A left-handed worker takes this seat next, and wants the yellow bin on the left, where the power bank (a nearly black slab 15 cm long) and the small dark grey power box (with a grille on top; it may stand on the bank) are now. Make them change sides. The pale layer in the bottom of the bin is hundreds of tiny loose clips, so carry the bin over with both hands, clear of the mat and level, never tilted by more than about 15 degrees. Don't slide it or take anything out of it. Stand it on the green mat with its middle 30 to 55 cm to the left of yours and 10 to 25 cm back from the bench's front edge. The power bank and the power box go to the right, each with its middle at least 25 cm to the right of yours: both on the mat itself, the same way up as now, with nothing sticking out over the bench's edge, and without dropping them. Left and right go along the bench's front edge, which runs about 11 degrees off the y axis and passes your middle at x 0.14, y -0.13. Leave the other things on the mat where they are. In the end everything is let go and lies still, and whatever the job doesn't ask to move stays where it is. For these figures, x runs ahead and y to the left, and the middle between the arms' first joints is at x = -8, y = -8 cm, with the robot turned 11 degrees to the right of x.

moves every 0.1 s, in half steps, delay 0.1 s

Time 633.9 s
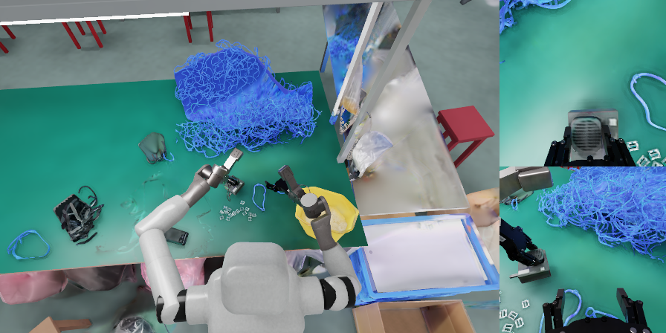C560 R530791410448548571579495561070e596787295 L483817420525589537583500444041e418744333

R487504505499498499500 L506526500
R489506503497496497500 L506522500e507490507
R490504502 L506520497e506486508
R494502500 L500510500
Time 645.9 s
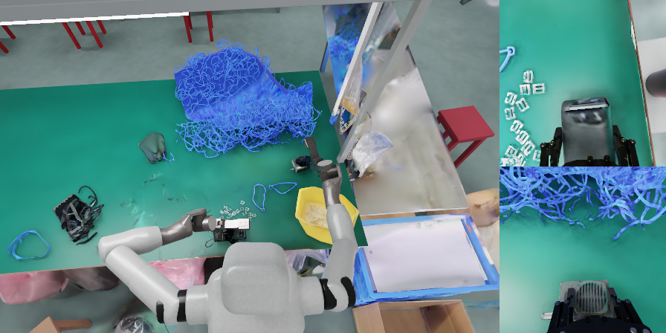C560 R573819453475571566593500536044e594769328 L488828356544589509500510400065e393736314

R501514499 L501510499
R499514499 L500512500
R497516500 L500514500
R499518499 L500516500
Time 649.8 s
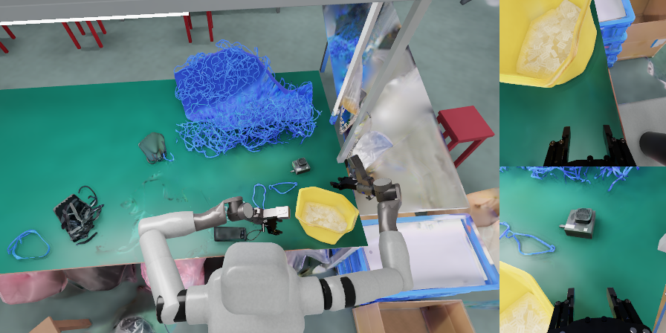C560 R606801409452572550582517554044e629754296 L540804356565576500496503400044e419746333

R537484453496494502500 L567472504498500490500e549522512
R537486453497494503500 L568474502497500492500
R532490450496492504500 L570474504497502492500
R532492453494494503500 L565474505497502492500
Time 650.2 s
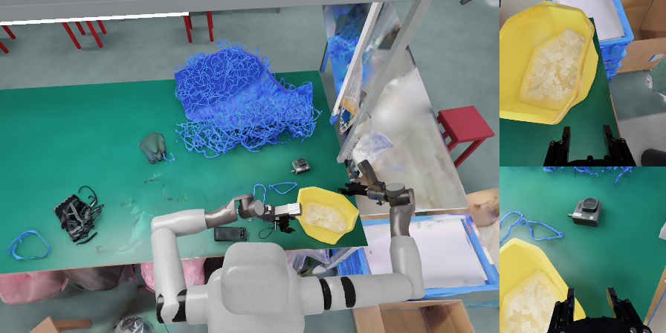C560 R612798400447571546579521558044e633748290 L553800357569572498495502400044e429749336

R523494472 L540482504
R517496478 L533488503498500496500
R512496478499496501500 L536490503500500494500
R510496477e508470491 L537488501
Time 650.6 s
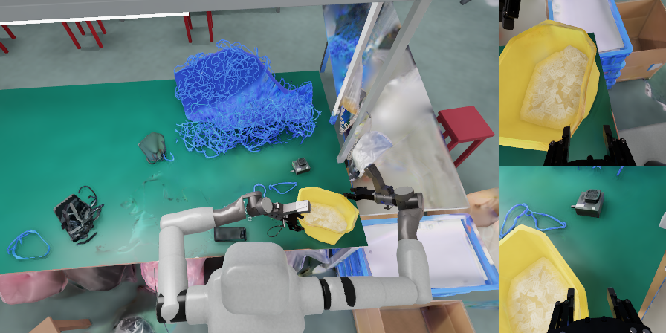C560 R617797394445572543577523560044e635743286 L562797358571570497495501400044e436749338

R510500483499498501500e510470492 L528494501498502496500
R510504483 L524496503
R508504485499498501500 L519498503
R505500488 L517498499
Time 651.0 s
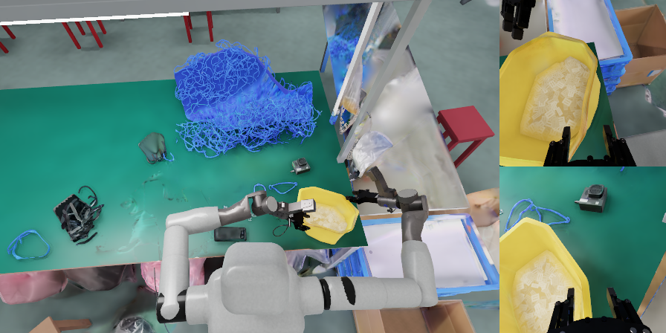C560 R618797390444571542576524561044e636739285 L568796358573568496494500400044e441750338

R504504493499498501500 L514502499
R498508496e504482504 L513506501500500497500
R497508497e504480504 L511508499
R500506494 L506506500
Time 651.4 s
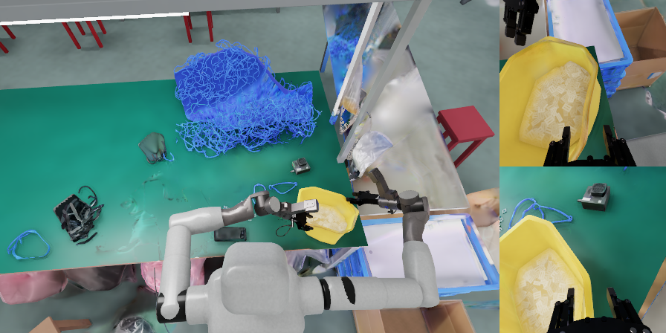C560 R619798389442571541575525561044e636738284 L570797358574567496494500400044e443750338

R498504496
hold
hold
hold
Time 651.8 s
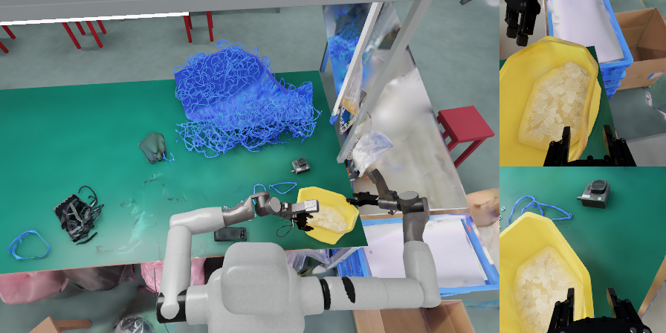C560 R619799388443571541575525561044e636738284 L571797358574567495494500400044e444751338

hold
R494508497500502500500 L501514501500504500500
R490518493500506500500 L504526501500506500500
R486528495 L507534501
R483532498 L513534501
R485528502 L513532498
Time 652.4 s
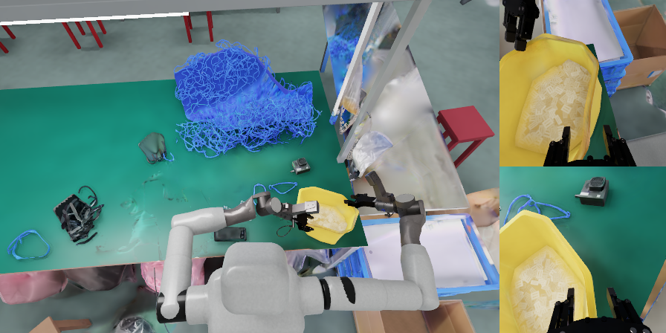C560 R617803388444571542577525559044e636740283 L572802358574567494491501400044e445752338

R485522505e500498508 L513528498
R486520506e499500510 L511526497
R490522505 L511526497
R496512504500500500460 L506516500499500501460
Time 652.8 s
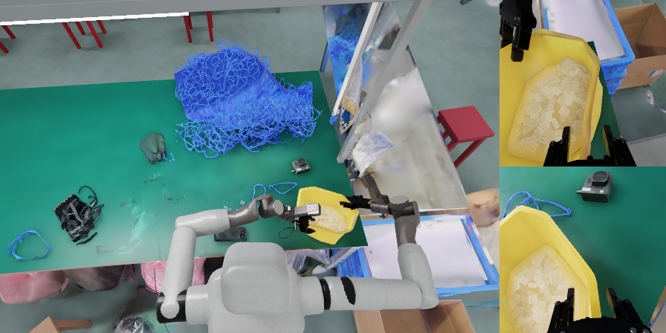C560 R614808388444571542576525559044e636741284 L575807358574567494491500400044e448753337

R500504503500500500460 L503506500499500501460
R501498501500500500469 L500500500500500500468
R500498500500500500485 L500498500500500500486
R500498500500500500485 L499500501500500500486
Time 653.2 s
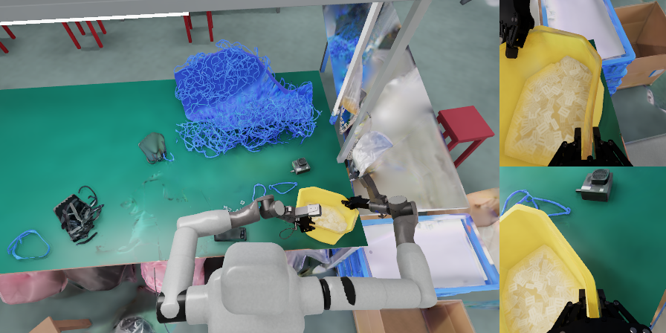C560 R614809389444572542576525560015e636741284 L575809358574567493491500400015e449754337

R500498500500500500485 L500500500500500500486
R500484500 L500484500
R500470500 L500470500
R500448503 L500448503
R502434507 L500432506
R502456507 L502450507
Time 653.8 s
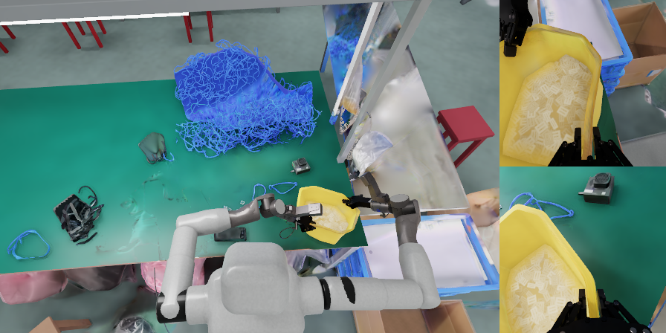C560 R613803388444572541576526559015e636739283 L575803357573568493491499400015e449752338

R503482506 L503476506
L501492501
R503496503 L501492501
R503496503 L501492501
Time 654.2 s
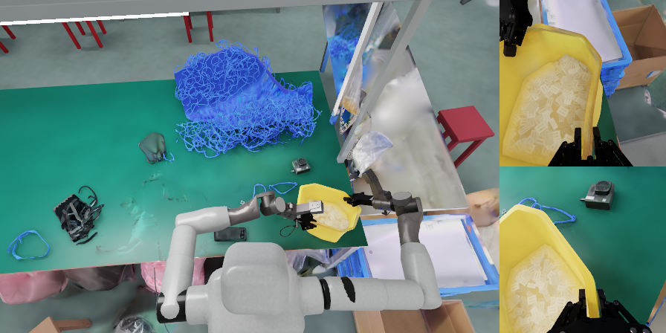C560 R613800388444572541576526560015e637738283 L575800357573568493491500400015e448750339

R503496503 L503492503
L501494501
L501496501
hold
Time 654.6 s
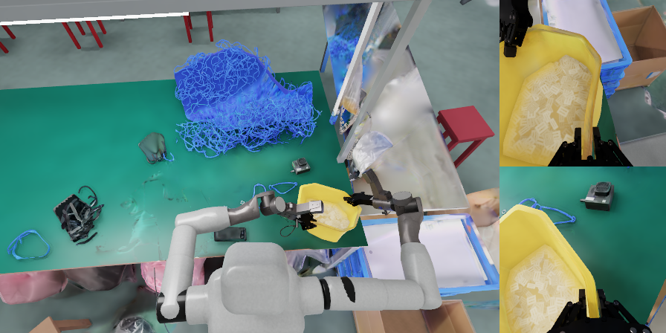C560 R613799389444571541576525560015e637738283 L575799357573568493491500400015e448750339

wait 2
R492492500 L490488502
R482482502 L482480502
R458478505 L458478505
R438482506 L438482503
R439486504501496501490 L439488501500498500490
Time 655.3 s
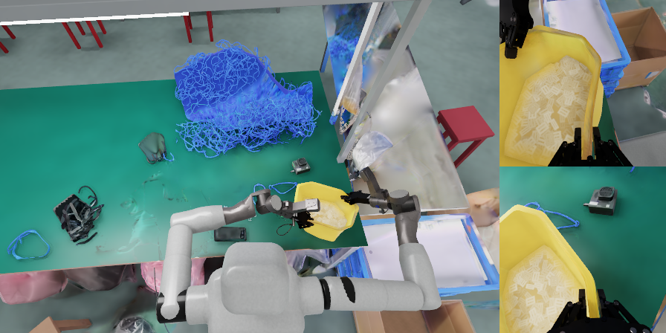C560 R608796389444572542577525559015e636739282 L570795358574567493491500400015e443749339

R438490506 L441492503
R431494508 L432496503
R427492506 L428498505500498500490
R427492506500496500490 L429498503
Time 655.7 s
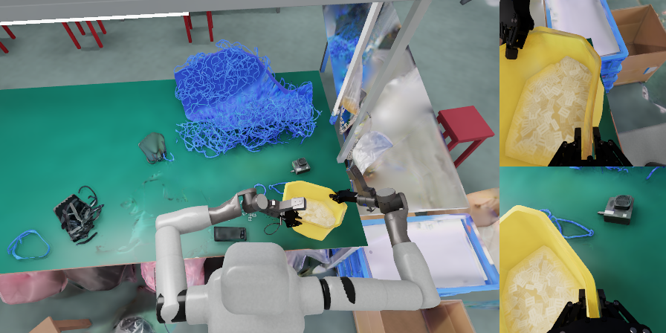C560 R595795390443571541576526560015e636740283 L557794358574567494492500400015e430748337

R425494505 L427500504501498501490
R427494506 L429500503
R427494506503496500490 L428502505500498503490
R424496506 L427504504499496501490e442500466
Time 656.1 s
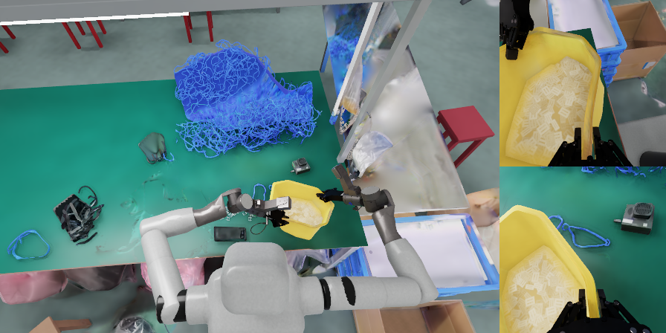C560 R580794391443572540575526561015e635741286 L543793359574567495493500400015e418746332

R425496508 L428506505e442502463
R425494508501496501490 L428506505
R423492508 L425504505
R423492508 L427506504501496501490
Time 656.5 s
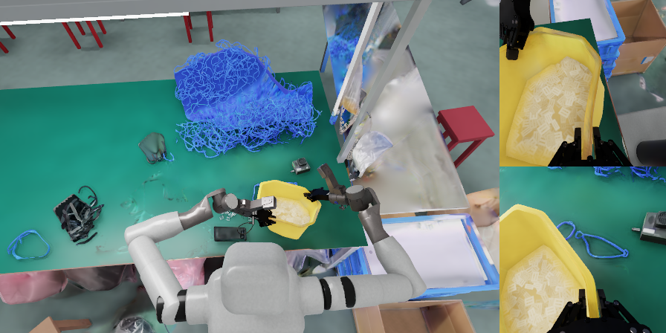C560 R566795392442572539574526562015e632750291 L529793359574567495494499400015e407745325

R423494508503496500490 L427506504
R422494505503494500490e476528538 L426506501500496500490
R424494504e478520539 L429506501
R424494504501494501490 L429508498499496501490
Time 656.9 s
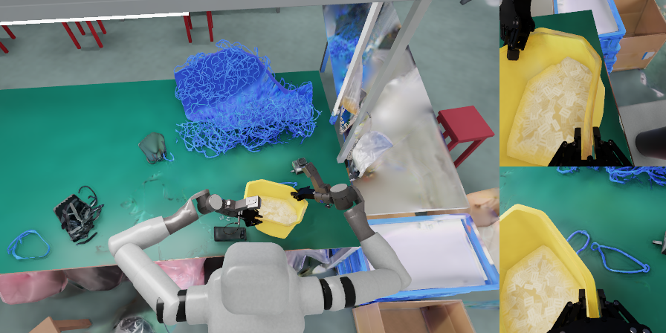C560 R551795393442572539573526563015e626758297 L515793360574567497496500400015e397742317

R422494502 L426508498
R422494502501494501490 L428508496499496501490
R422494502e471516541 L428508496499494501490e465494446
R421494501501494501490e472508542 L426508495499494501490
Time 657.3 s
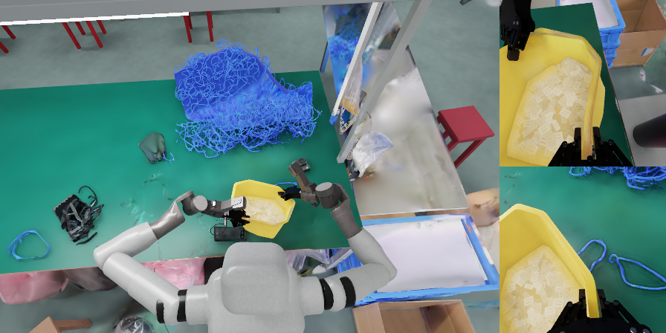C560 R537795393441572537572526565015e619765304 L501793359574567499498500400015e389739308

R424492501503494500490 L430506493499494501490
R424492501501494501490 L430506493499494501490
R422492499501494501490e462512541 L429506492499494501490
R423492498501494501490e468502541 L429506492499494501490
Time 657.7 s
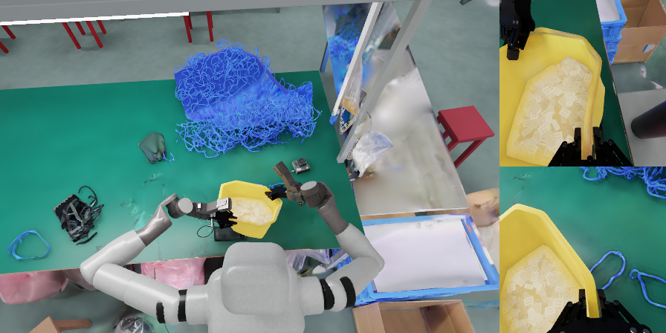C560 R522795393440572535570525567015e612768312 L488793358574567501501500400015e383736297

R423492498501494501490 L429504492499494501490
R422492497501494501490 L427506491499492501490
R422492497501492501490e461500540 L430506491499492501490
R423492495500492503490e465490541 L432506489499492501490
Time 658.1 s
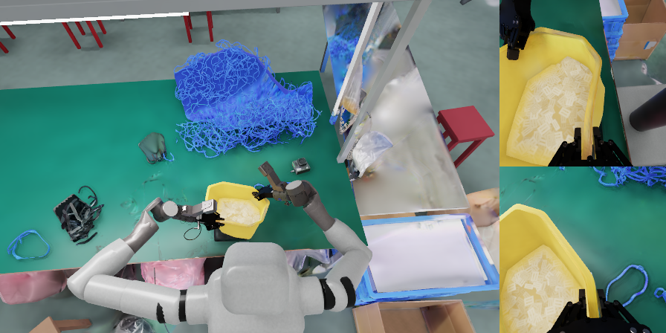C560 R508795393439572533567525570015e604770319 L474793356574567504505500400015e380732287

R423492495501492501490 L430504488499494501490
R423492495501494501490 L430504488499494501490
R423492495500494500490 L430504488499492501490
R422492494500492500490e462480541 L431504486499490501490
